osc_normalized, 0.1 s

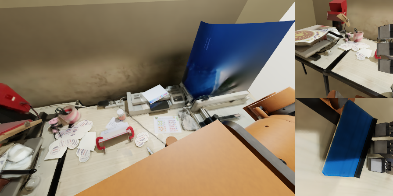R 72 43 9, -5 -5 -100, -63 -77 7, 64, tips -130 -44 139, -175 -127 129, -145 -149 119, -118 -174 116. L -33 318 271, 45 70 -56, 89 -27 37, 93, tips -132 47 138, -185 153 123, -160 181 122, -131 205 111. Base. Head -25 48. Camera 83 -25 783, 59 -27 -76, -42 -91 0

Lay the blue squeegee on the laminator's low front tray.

[0.002, -0.002, 0.023, 0.000, 0.000, 0.000, -0.10, 0.000, 0.000, 0.000, 0.000, 0.000, 0.000, 0.009, 0.001, 0.024, 0.000, 0.000, 0.000, 0.000, 0.000, 0.000, 0.000, 0.000, 0.000, -0.53, 0.000, 0.000, 0.000, 0.000, 0.000, 0.000, 0.000, 0.000, 0.000, 0.000, 0.000, 0.000, 0.000, 0.000, 0.000, 0.000, 0.000]
